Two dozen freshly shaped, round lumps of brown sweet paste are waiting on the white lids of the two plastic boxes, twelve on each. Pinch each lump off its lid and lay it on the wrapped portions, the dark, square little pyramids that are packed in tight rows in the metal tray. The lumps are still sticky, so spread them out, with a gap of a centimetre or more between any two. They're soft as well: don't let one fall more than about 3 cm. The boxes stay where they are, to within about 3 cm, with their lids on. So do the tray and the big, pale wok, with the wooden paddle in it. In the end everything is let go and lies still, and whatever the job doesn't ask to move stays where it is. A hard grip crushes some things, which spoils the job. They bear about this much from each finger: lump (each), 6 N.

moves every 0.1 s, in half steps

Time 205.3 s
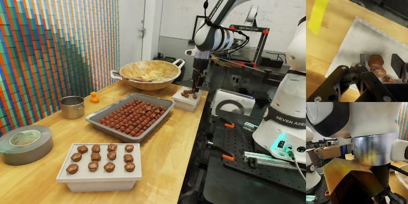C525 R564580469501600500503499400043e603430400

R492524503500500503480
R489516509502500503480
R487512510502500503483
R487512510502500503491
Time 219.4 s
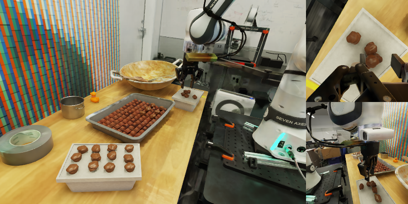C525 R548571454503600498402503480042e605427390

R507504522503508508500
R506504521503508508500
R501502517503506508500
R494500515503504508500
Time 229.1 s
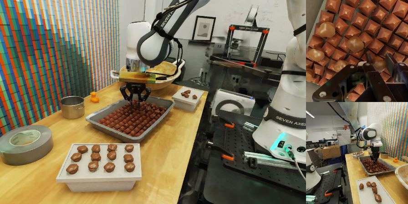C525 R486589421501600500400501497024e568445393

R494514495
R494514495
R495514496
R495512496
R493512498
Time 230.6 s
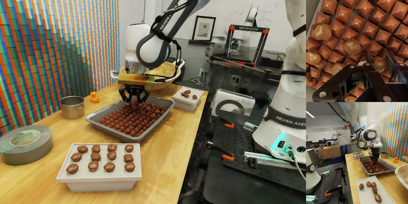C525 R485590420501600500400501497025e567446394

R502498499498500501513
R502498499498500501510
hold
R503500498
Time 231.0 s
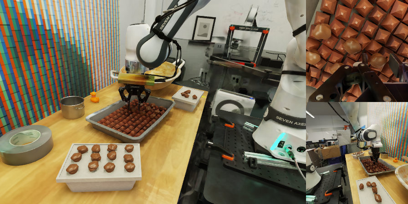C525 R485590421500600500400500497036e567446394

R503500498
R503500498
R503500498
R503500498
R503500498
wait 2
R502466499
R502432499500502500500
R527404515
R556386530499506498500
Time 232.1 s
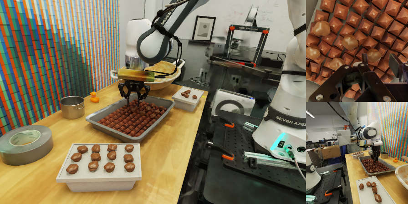C525 R484584422498600501400498498036e570443393

R586408542499506496505
R604436549498506494506
R609464549498504494500
R585482531498504494500
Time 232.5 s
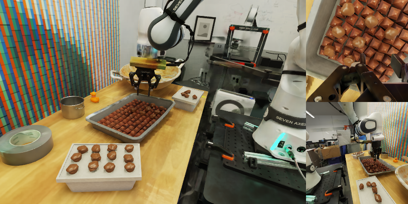C525 R496576430499600501400499500042e580436393

R579488530
R574486534
R580484541497504500500
R563484535
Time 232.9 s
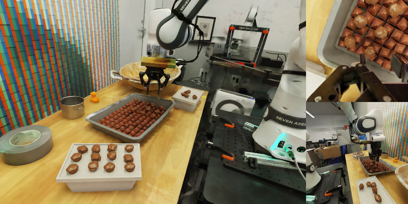C525 R506576436501600500400501502042e584434393

R565482538
R566482540
R576484545501504502500
R558484536
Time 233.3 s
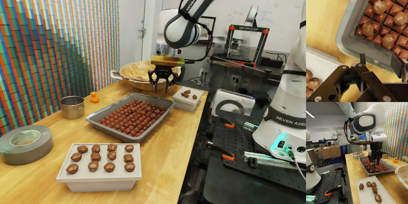C525 R516575442501600500400501503042e589432394

R561484536
R563482539
R574482546500502503500
R558484536
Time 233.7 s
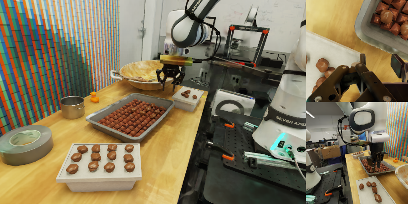C525 R526575448501600500400501505042e593431394

R561482539500504503500
R562482541
R571482546501504502500
R555484538
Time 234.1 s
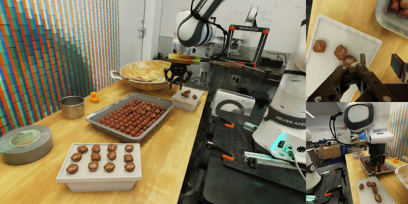C525 R535574455501600499400501506042e596430395

R559486540
R562486541501502502500
R567488544
R555488538
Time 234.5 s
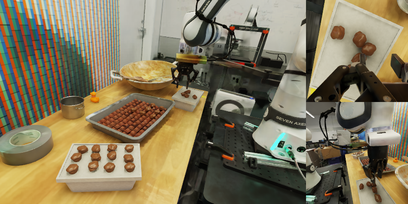C525 R545574461501600499400501508042e599429396

R548492536502502503500
R539496531
R535498526500502503500
R530498522
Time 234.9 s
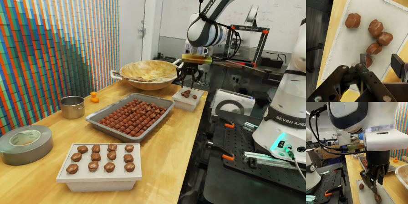C525 R551575465501600500400501508042e601429396

R524498522
R519498521
R516500518
R515500519501502502500
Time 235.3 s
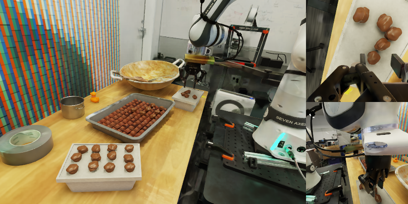C525 R555575467501600499400501509042e601429397

R515502519
R515502519
R509502515
R505502514
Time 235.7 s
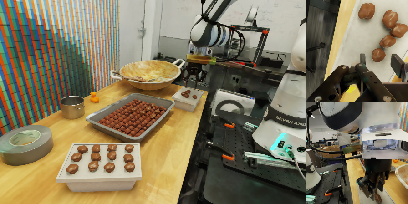C525 R557576468500600499400500509042e602429397

R501500512
R499500511
R499500511
R499500511
R499500511
R496500508
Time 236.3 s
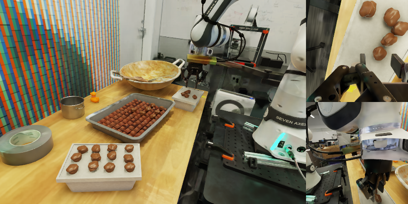C525 R557576468500600500400500510042e602429398

R495502506
R494502505
R494502502
R496500501
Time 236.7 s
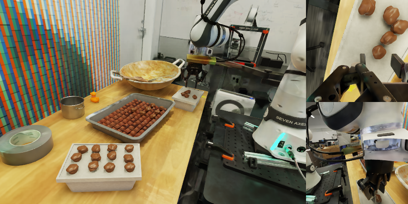C525 R557576469500600500400500510042e601429398

hold
hold
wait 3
R494502499
R488506501
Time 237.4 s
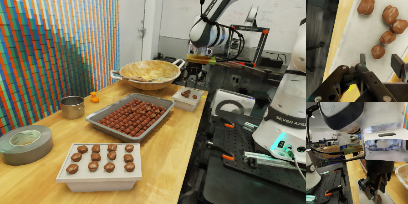C525 R556576469500600500400500509042e601430398

R484518505501502502500
R479532509504502502500
R485542509
R489550506
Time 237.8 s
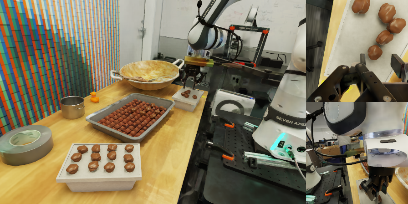C525 R555579470499600501401499510042e598431400

R497538500499500498500
R504524495
R502510496497498500479
R499502498498498501479
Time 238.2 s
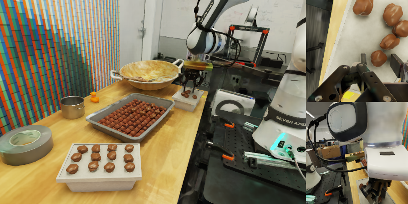C525 R555583470500600500401500511035e595433402

R497498500498498501481
R499500498500498500490
hold
hold
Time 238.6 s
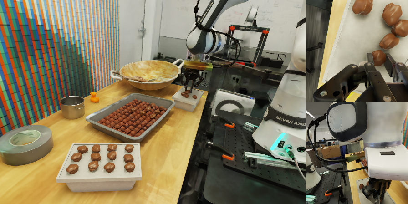C525 R555583470500600500401500510020e595433402

hold
hold
hold
hold
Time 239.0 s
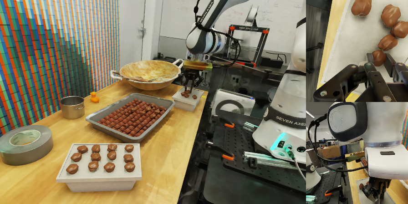C525 R555583469500600500401500510020e595433403

hold
hold
R503484500
R503468500
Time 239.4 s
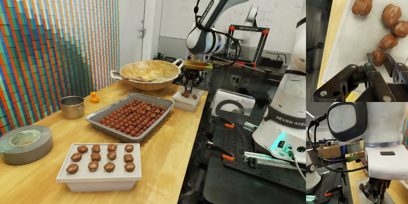C525 R555583470500600500400500510020e596432402

R503446500
R502424499
R504432495
R505446494
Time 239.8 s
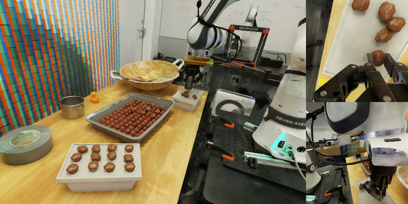C525 R554578471500600501400500508020e598431400

R507464489
R509480488496506498500
R509486488498506497500
R509488488498506497500
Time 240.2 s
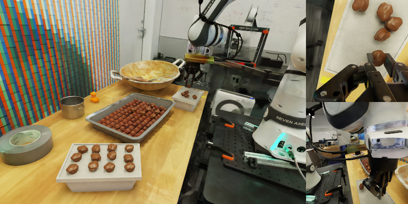C525 R554575471500600500400499508020e600430399

R507488492
R502488493
R499492493
R498496494
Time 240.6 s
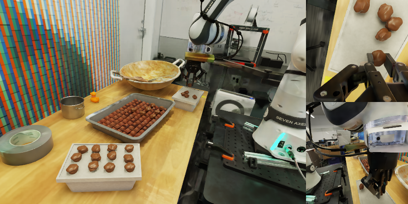C525 R555573470500600500401500510020e602429397

R498500494
R500502497
hold
hold
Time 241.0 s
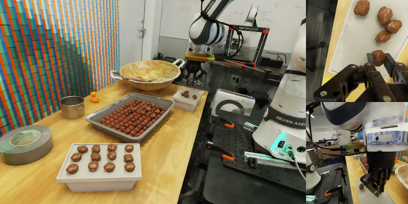C525 R555573469501600500401501510020e602429397

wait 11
R473502488501490502500
R446504473501480502500
R444504473501480502500
R430504466501478502500
R425506465501478502500
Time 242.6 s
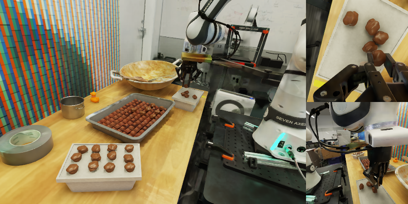C525 R548573464500600500400500501020e600429396

R416508464501476502500
R409510461500476500500
R407514461500476500500
R407516461499476498500
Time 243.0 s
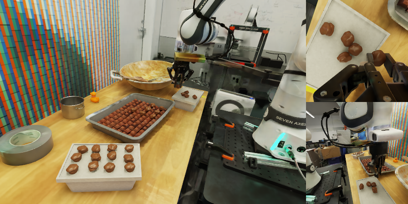C525 R537572458499600500400499491020e598429394

R407518461499476498500
R408520460499476498500
R407520458498478497500
R407520458498478497500
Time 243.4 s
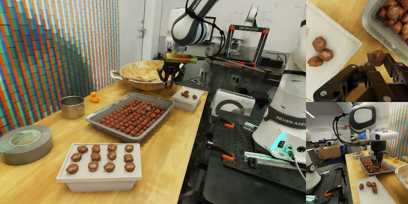C525 R522573450498600501403499478020e592431394

R406518457498478497500
R407518456496478495500
R409518454496478495500
R408520453496478495500
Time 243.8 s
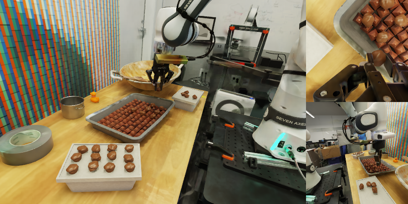C525 R509573443498600501406499466020e587433394

R408520453496478495500
R409532454496478495500
R410542456496478495500
R417550458496478495500
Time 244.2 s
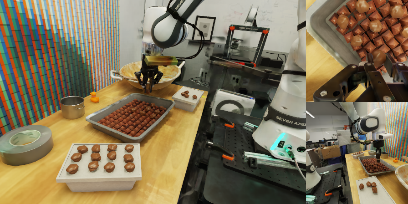C525 R497575436498600501410499456020e581436395

R440546471496484495500
R455554484496490495500
R469558496498494497500
R476560501
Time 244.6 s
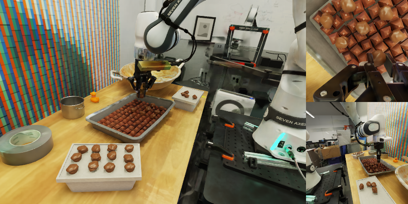C525 R491580433499600501412500452020e575440396

R476560501
R477550500
R480544500
R482540499
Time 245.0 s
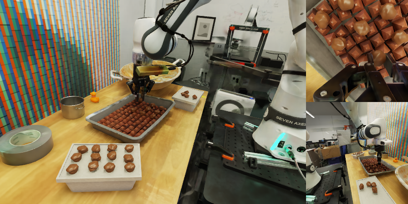C525 R490585434500600501412500452020e572443398

R484538499
R486538498
R494534495
R498528491499498498500
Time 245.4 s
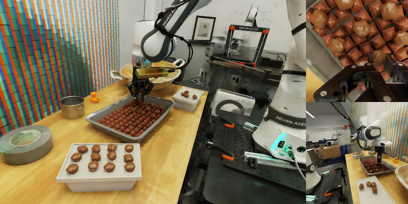C525 R490588434500600501413500451020e570445398

R498522491
R498520491
R498518494
R498518494
R498518494
R499518496
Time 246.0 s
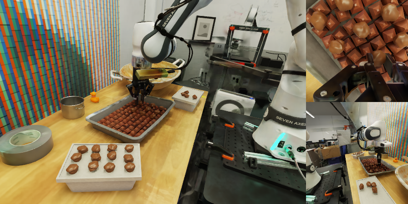C525 R490589433500600500413501451020e570445398

R498516497
R496512498
R494506499
R493502501
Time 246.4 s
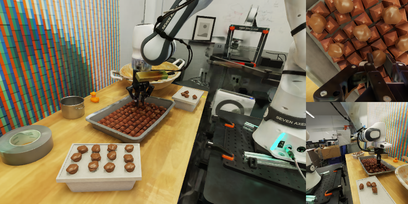C525 R490591433501600500413501451020e569446399

R493498501
R496498501
hold
hold
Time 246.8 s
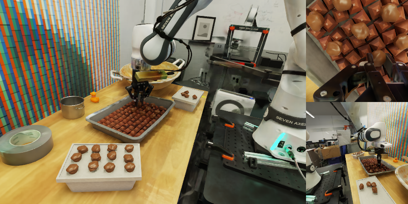C525 R489590433500600500413501451020e569446399

hold
hold
R502500499498500501516
R502500499498500501516
R502500499498500501514
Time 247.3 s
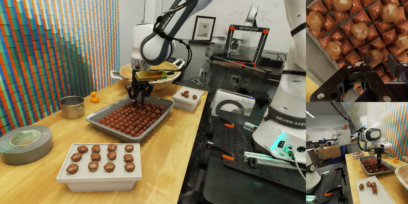C525 R489590433500600500413501451034e569446399

R502500499498500501506
hold
hold
hold
hold
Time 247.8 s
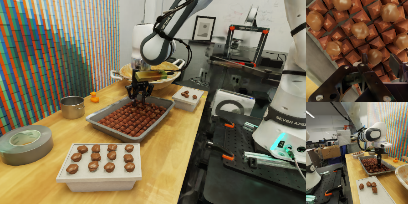C525 R489590433500600500413500451037e569446399

hold
hold
hold
R502468499500492500500
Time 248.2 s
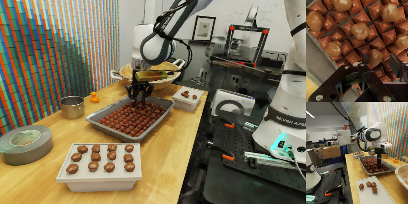C525 R489590433500600500413500450037e569446399

R502436499500484500500
R528406506500478500500
R557384511500476497500
R592400514501476494507
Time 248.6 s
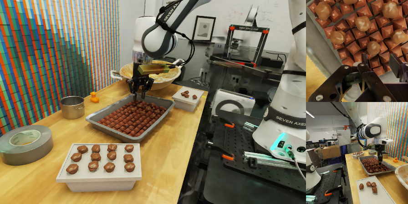C525 R490582435498600500419498442037e574442398

R615426515501478494507
R624452510499480496505
R625470507498482494500
R619476509499482496500
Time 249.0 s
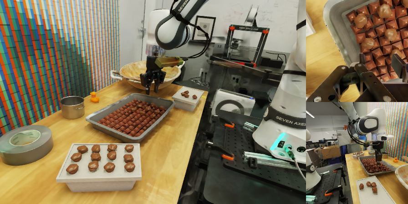C525 R504576438500600500425499434044e583435396

R610476511502482499500
R605476512501482502500
R607474513501482502500
R605474515501482502500
